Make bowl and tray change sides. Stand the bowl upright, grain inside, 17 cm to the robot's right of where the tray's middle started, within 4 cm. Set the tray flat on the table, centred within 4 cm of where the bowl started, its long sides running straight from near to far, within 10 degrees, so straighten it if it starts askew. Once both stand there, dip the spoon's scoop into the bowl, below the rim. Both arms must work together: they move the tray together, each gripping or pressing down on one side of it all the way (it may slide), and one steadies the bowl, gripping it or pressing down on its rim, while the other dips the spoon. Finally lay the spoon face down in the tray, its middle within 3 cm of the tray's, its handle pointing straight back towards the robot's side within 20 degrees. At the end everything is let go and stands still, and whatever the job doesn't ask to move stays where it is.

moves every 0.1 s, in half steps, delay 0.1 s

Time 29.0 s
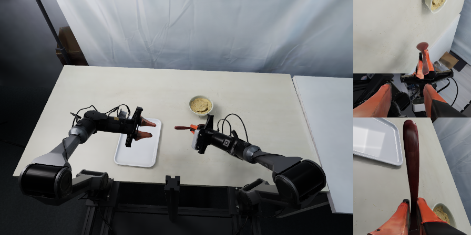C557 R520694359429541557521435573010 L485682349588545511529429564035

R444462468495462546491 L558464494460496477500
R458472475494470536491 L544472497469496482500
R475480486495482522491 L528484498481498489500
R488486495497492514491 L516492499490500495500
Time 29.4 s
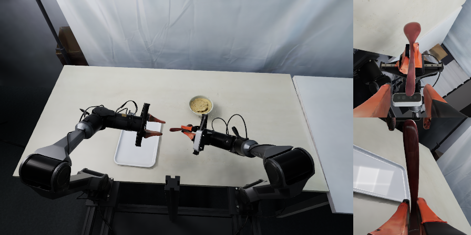C557 R512690355413526543521440578010 L493677348592538506520438576035

R494492498497496508491 L508496501496500496500
R496496500498498506491 L506498502
R498498500 L506500502
R498498498 L506500502
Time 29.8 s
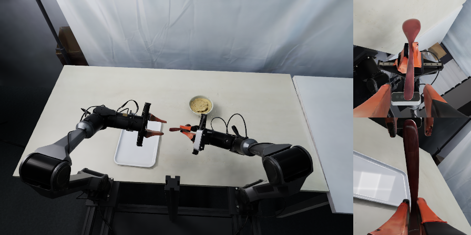C557 R512689355413525542521441578010 L493676348593537506520439577035

L506500500
hold
hold
hold
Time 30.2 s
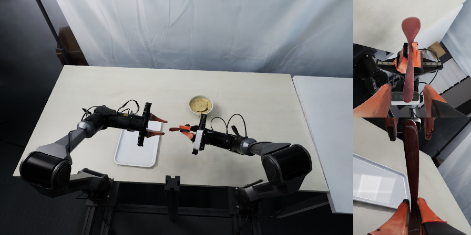C557 R511689355412523541521442578010 L494676348593536505519440578035

hold
L518504501
L536510500502498500500
L550512503
